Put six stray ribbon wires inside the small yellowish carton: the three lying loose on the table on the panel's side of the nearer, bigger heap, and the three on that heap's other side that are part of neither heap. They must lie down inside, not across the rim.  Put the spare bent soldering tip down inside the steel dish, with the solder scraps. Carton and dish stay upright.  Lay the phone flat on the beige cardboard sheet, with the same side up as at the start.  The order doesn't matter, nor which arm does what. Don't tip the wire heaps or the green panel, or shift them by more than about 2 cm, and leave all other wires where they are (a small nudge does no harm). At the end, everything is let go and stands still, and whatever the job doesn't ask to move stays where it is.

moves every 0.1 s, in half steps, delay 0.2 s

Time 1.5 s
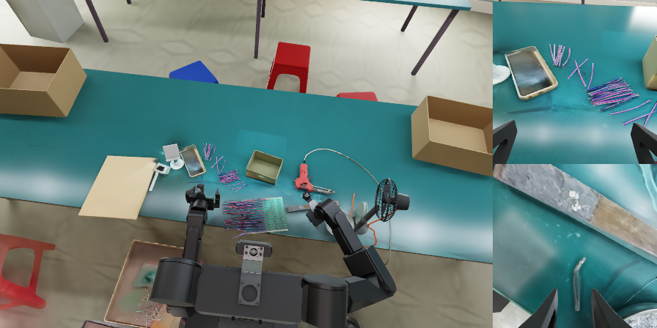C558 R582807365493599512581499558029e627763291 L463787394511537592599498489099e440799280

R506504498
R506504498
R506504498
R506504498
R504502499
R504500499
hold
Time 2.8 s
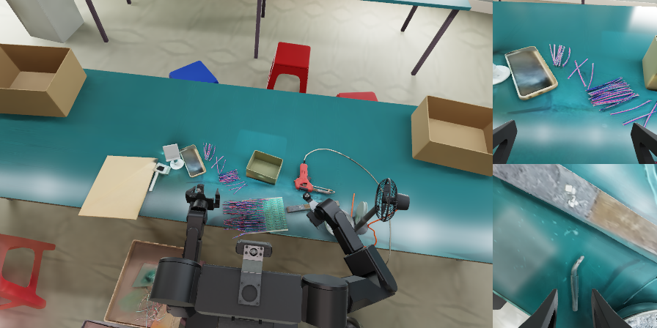C558 R584808365494599510582499558029e628762292 L463787394511537592599498489099e440799280

R502514496e521466514
R510512497499496493500
R503506503
R498512501e510478512
R498512501e513472515
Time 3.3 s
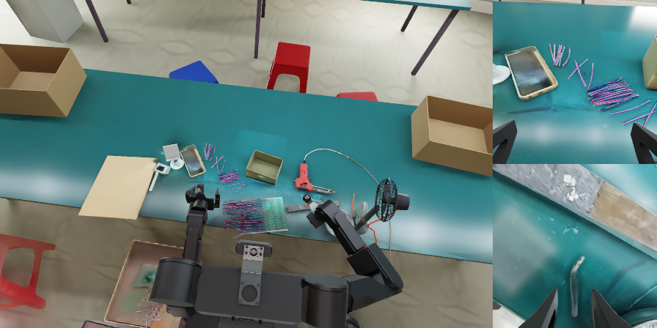C558 R584811364494599510581499558029e631758293 L463787394511537592599498489099e440799280

R509508498
R506508501
R497510503
R497512503e507482515
R496514501e507478518
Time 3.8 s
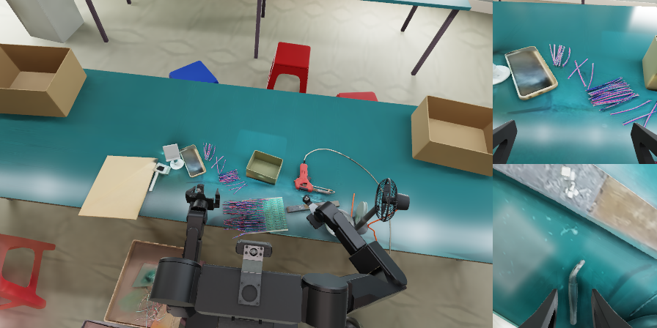C558 R585813364495599510581498559029e632754295 L463787394511537592599498489099e440799280

R504508499
R507508502
R501512502
R500500500
hold
